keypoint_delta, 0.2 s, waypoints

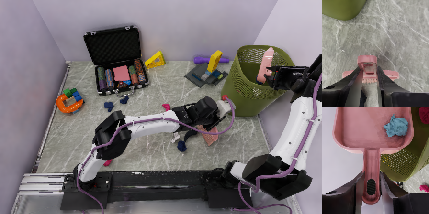R 426 500 465, 13 53 84, -1 85 -53, 26. L 262 709 358, 81 50 31, 37 -2 -93, 22. Camera 858, 2 86 52, 100 -2 0

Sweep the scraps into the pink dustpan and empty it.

R504495506506519488485470522 L460500493500485520517484479
